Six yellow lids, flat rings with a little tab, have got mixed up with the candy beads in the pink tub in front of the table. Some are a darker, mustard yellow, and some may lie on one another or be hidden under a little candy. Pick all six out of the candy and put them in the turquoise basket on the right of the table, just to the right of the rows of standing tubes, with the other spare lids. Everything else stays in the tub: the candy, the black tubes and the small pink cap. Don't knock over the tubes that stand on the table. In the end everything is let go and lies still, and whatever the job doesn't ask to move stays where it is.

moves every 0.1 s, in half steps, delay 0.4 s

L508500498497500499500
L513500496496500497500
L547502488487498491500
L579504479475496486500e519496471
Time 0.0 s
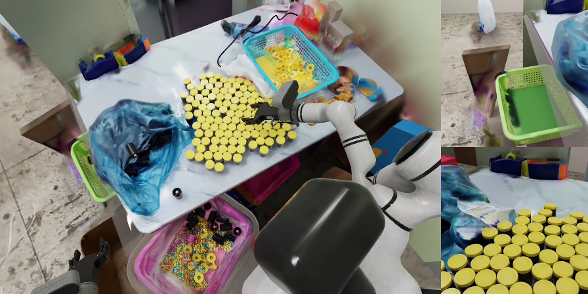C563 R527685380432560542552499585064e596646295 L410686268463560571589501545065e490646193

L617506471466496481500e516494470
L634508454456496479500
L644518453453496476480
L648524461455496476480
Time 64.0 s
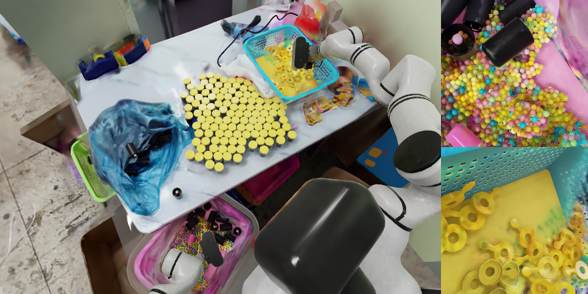C563 R588681443498579561499439579026e602607342 L479739255500600500541500409034e460633212

L498500501
hold
hold
R497494495 L502498499
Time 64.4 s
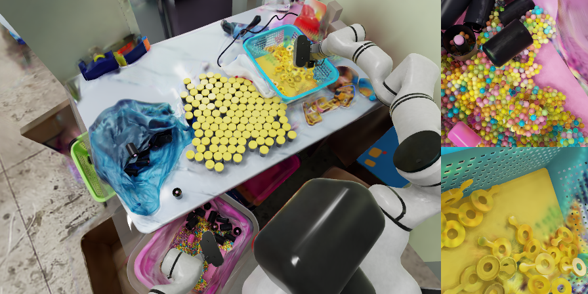C563 R588681443499579561499439579026e603606342 L479738255500600500541500409034e459633212

R493490490498500501500 L504496496
R479480461493504504500 L508496485
R464474435487508506500 L507498474
R442470406478508509500 L508500467
R434474385469514513500 L511500468
R420482374461518519500 L512506470
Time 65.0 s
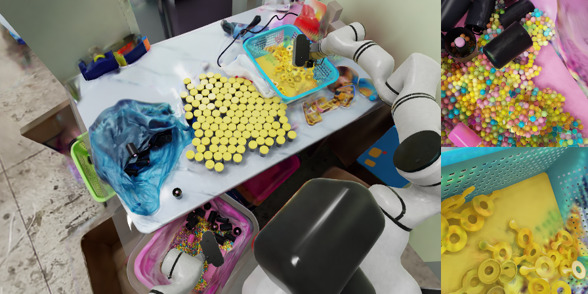C563 R585679439498581559502441581026e605605342 L480738254500600501541501409034e459633210

R417492372455522522500 L509512473
R410496371451524527500 L505518482
R407498370449524527500 L503518492
R408500367447524528500 L501512497500500500514
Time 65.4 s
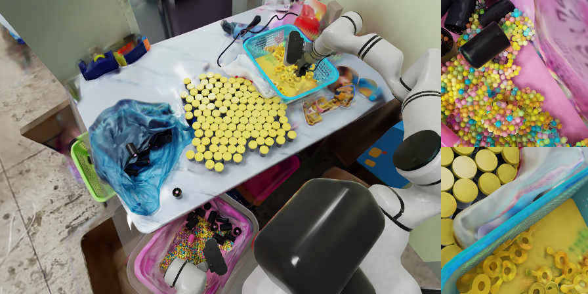C563 R572674417495591541517460590026e608602342 L482738248500600500541500409034e459633206

R408500367447524528500e474534497 L500508496500500500513e513510491
R410500366447526528500e479544490 L498504496500500500511e513508489
R408504363447524528500
R409504364447524528500 L498486501
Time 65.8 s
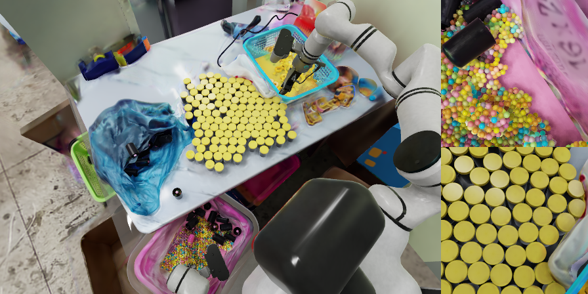C563 R554674390481598508538499592026e603603343 L483740246500600500541500409035e461634204

R411506365447524528500 L496472502
R412510363449524527500 L485462505499500498500
R410512364449524527500 L471456510500500496500
R411512365457520526500 L451458518505500488471
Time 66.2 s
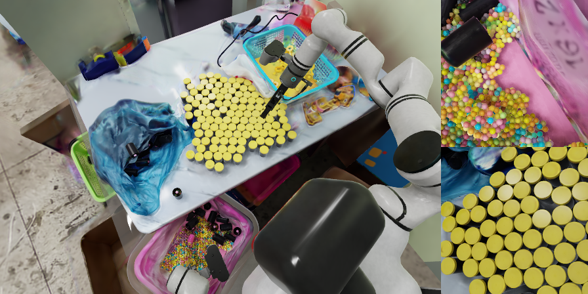C563 R535673364461590479551540576026e600612340 L483740246501600500541500409045e461634203

R410512366464518522500 L435464523506498481471
R416510374472514516500 L421466525506494481481
R426512385478510511500 L425466528507492479500
R445508420488506508500 L437472522508494480500
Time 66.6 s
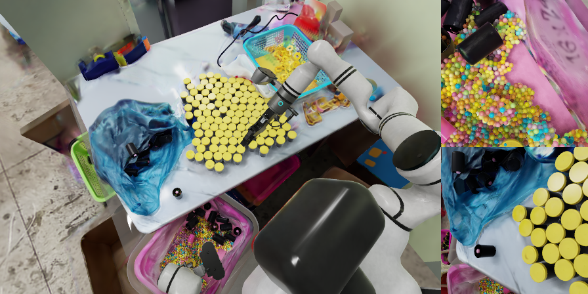C563 R518675337441570460551571548026e599626331 L479732248506600502539499408037e456629202

R465506446496502504500e480528459 L447476519505494484500e490486503
R482502478e487516478 L474488511502496490500
R493498490 L494496505
L504500500
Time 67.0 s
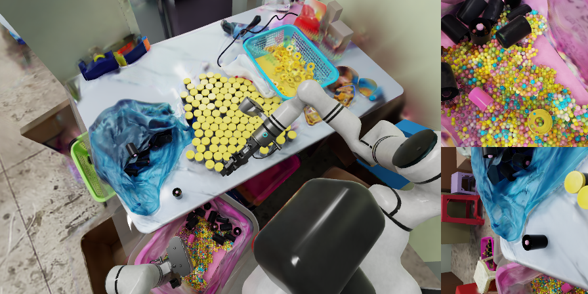C563 R503677314433558454548581533026e597637319 L464725253520598507541498409017e449622201

hold
hold
hold
L505500502499500503500
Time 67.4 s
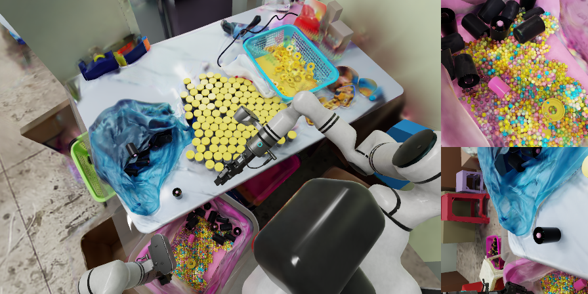C563 R501678311432558454547582533026e595640315 L461724255524597509543497410017e448620201

L511502504497500504500
L526514512495502512500
L535526516490500521500
L547536524489504523500
L547544524488506526500
L547546524489506523500
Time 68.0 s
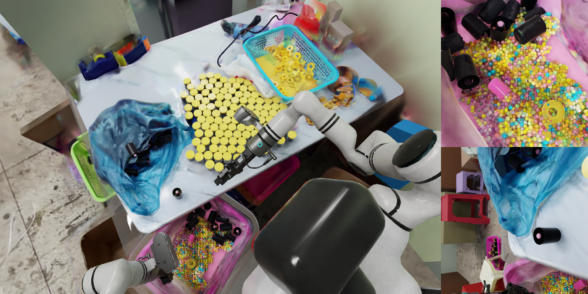C563 R501678311432558454548582532026e595640315 L463725255520598506545496411017e449622204

L542546522492504520500
L527544514495502512500
L516540505498502505500
L504528503
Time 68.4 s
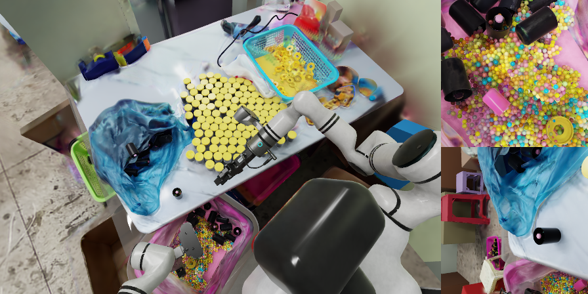C563 R501678312432558454548582532026e595640315 L472734260501600497545496411017e456628216

L503518501
L500514500
L499512498
L500508500500502500493
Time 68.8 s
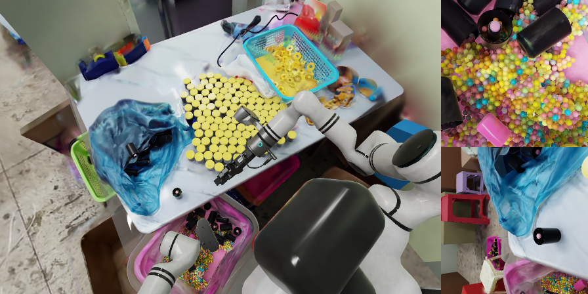C563 R501678312432558454548582532026e595640315 L475741261497600495545497411017e462633222

L500506500500502500493
L498504501500500500485
L499502503500500500489
L500496500500500500494
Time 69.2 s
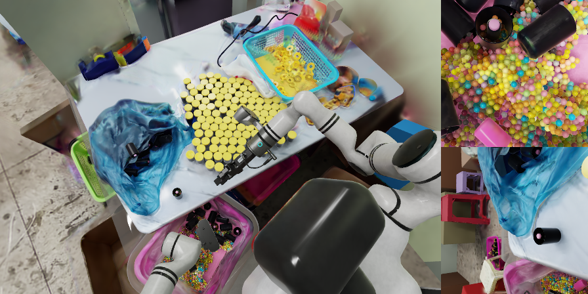C563 R501678312432558454548582532026e595640315 L475743261497600495545496411015e463633222

L503490501
L499488503
L498488501
L498492501
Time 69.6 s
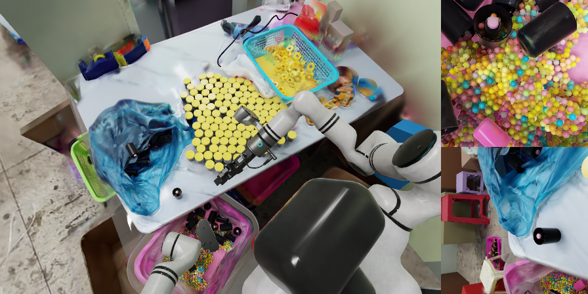C563 R501678312432558454548582532026e595640315 L475743261497600494544496410002e463633222

L498496501e491492504
Le492492506
hold
hold
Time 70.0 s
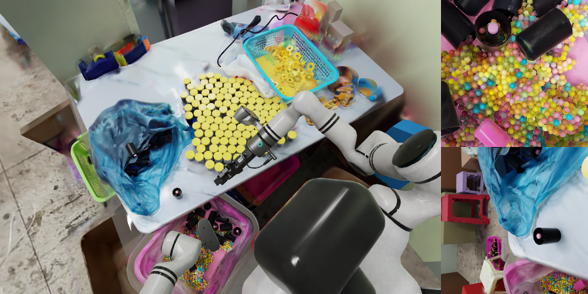C563 R501678312432558454548582532026e595640315 L475741261497600495544496410002e462633222

L500486500
L500472500
L497436499
L496404502
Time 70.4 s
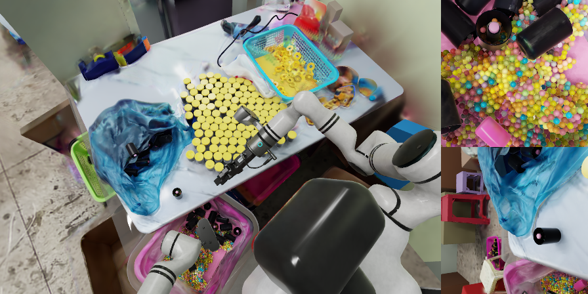C563 R501678312432558454548582532026e595640315 L475740261497600495544496411002e460631222

L495388516504500496499
L494386528508498489499
L499384565514494480499
L503384597519492471499
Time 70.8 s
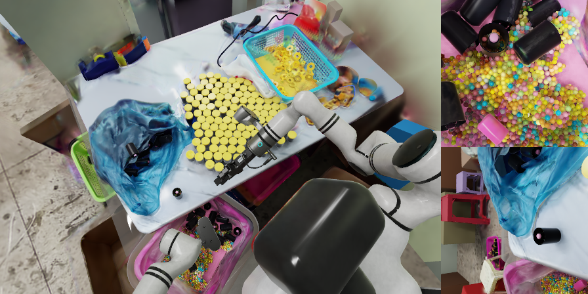C563 R501678312432558454548582532026e595640315 L476729261498600495545496411002e456627221

L508390621523490466499e486468520
L510400624523490466499e497478530
L517434625523490464499
L519460629522490463499
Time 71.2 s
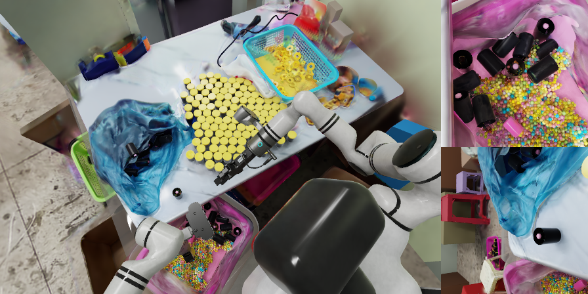C563 R501678312432558454548582532026e595640315 L477705274513599505547498412002e449619222

L519482615519492466499
L521492606517492471499
L517498567511494481499
L514496538506498490499
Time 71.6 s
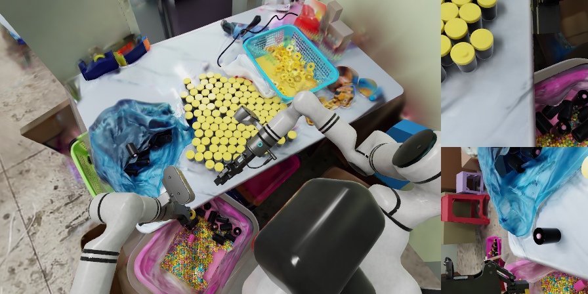C563 R501678312432558454548582532026e595640315 L478690300536590523553500415002e449615229

L507498514
L503500505
hold
hold
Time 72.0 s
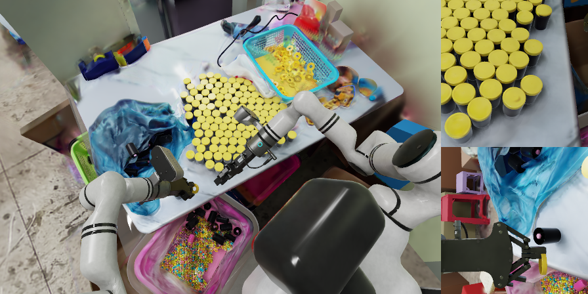C563 R501678312432558454548582532026e595640315 L481689315547582532555500417002e454616237

hold
R493504504
R485508505
R463518507
R447526506
R441530498
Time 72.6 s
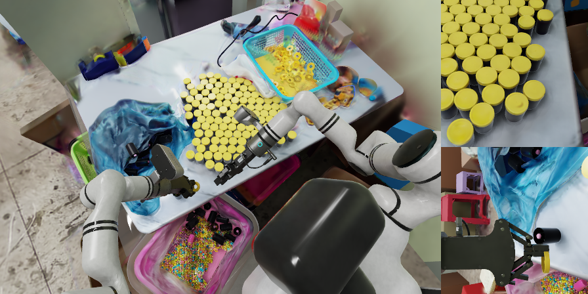C563 R501678312432558454548582532026e594640315 L481689315548582532556500417002e455615238

R440532492
R448532481
R458530474
R473520477
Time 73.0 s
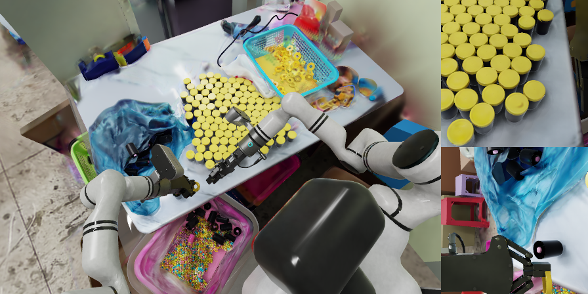C563 R490684314432558455548582532026e587640316 L481689315548582532556500417002e455615238

R484512486e497496508
R493504495500500500475e505492515
R498498501500500500475
R500500504500500500485
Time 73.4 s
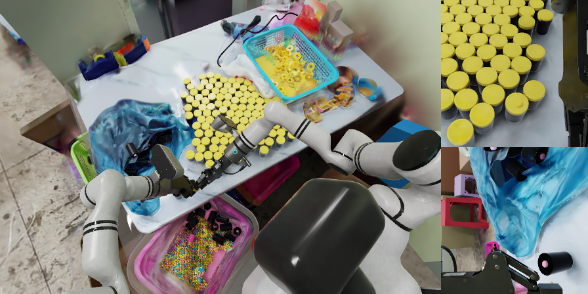C563 R483689310432558455548582532026e582640316 L481689315548582532556500417002e455615238

hold
L494494496500500500514
L491488495500500500513
R510496511e513490518 L485476492500500500510
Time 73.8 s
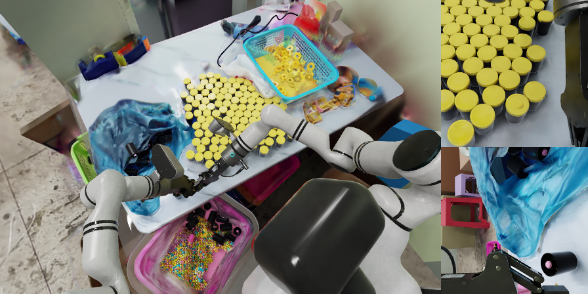C563 R482689309432557455548582532005e582640317 L481689316548582532556501417002e455615238

R516488519e516486523 L484468490
R539472557504500498496 L478464486
R558458581505498497496 L475462486
R578450613515494495496 L476464487500498500540
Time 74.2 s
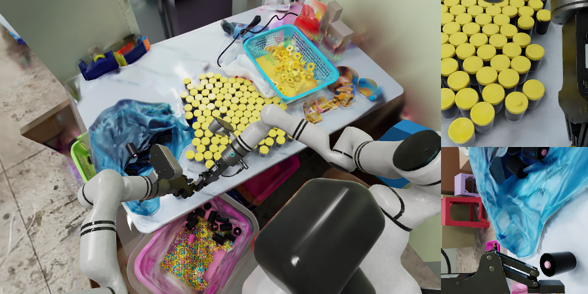C563 R483689310432557454548582532005e583639319 L480687314548582532555500417014e453614237

R592452624520490490496 L479466488500498500540
R598450637532484484496 L481470489500500500538
R600448636542480477496 L484472490500500500519
R597452637550476475496 L491482495500500500508
